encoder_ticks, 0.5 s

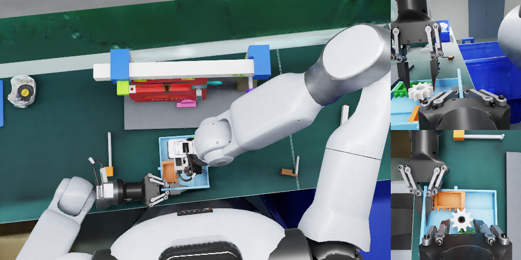R joints -140 -72 74 123 92 -32 11, 245 13 43, 0 26 -97, 100 0 0, 45. L joints 86 -49 -10 -103 -12 -19 58, 172 14 33, -4 -96 -26, -100 4 0, 6. Camera 120 -3 1273, 17 -2 -99, -11 -99 0
455,1229,2885,3446,3095,1689,2174,45,3021,1494,1929,882,1906,1826,2713,6

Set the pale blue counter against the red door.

477,1203,2846,3439,3108,1741,2166,0,3021,1494,1929,882,1906,1826,2713,0
